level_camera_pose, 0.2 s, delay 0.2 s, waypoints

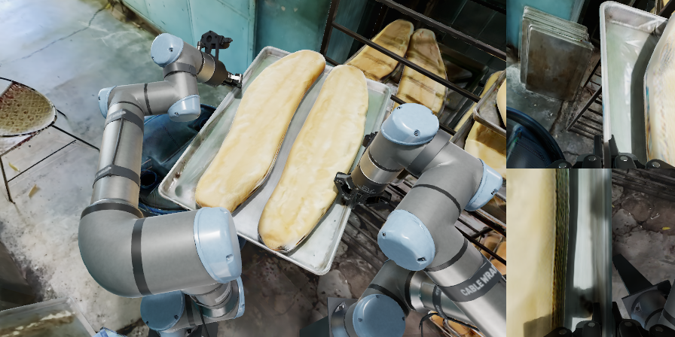R 253 694 327, -3 100 1, 89 3 -45, 12. L -42 691 732, 50 75 44, 85 -32 -42, 8. Camera 1063, 1 85 52, 100 -1 0
R563674332497600501589503455012 L489673433550575544585468458008

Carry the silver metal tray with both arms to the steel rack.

R565674327497600502586503450000 L499673433551575542584467456000
